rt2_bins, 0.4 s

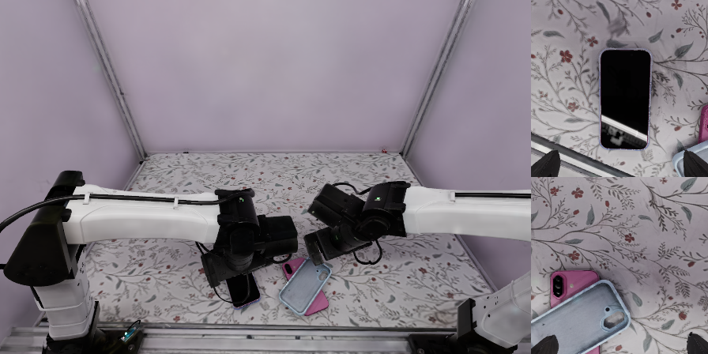R 196 -135 113, 40 14 -91, 36 -93 1, 93. L 139 84 116, 32 14 -94, 40 -92 0, 94. Camera -175 4 651, 76 2 -65, 2 -100 -2

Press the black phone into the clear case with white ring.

0 128 128 128 128 128 128 1 128 128 128 128 128 128 0
